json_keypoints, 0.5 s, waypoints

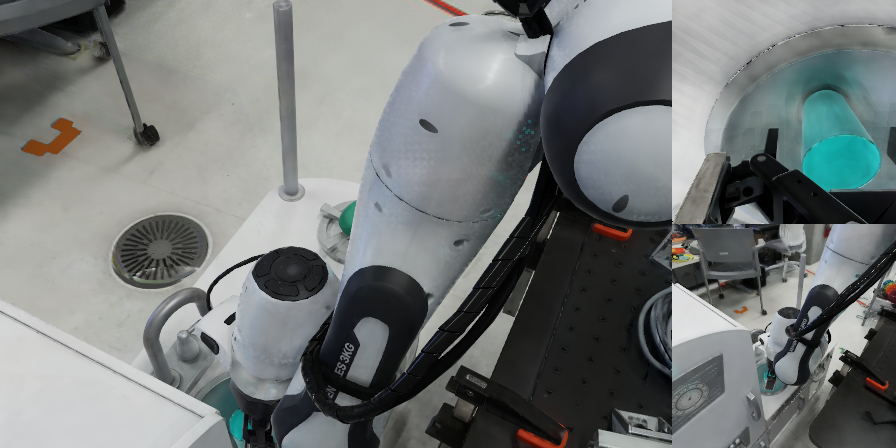R 588 182 -16, 16 13 -98, -60 80 0, 79. Camera 309 438 820, 33 -56 -76, -86 -50 0
{"arm": {"points": [568.7, 166.4, 101.8, 617.6, 142.1, -15.9, 558.2, 221.0, -15.4]}}

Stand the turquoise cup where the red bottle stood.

{"arm": {"points": [567.3, 164.9, 102.5, 603.8, 156.5, -15.2, 568.4, 203.5, -14.9]}}
